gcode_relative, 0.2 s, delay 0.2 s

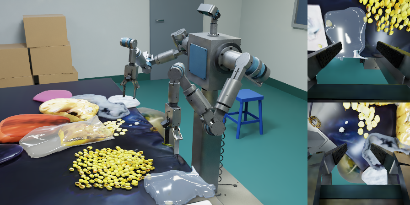R 398 -372 159, 13 4 -99, 77 -63 7, 68. L 418 403 160, 2 -1 -100, 3 -100 1, 93. Camera 940 1617 870, -32 -88 -34, -94 34 0

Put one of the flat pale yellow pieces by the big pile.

T1 G91 G1 X19.2 Y11.7 Z-36.0 A-0.9 B2.3 C7.1 S49.2
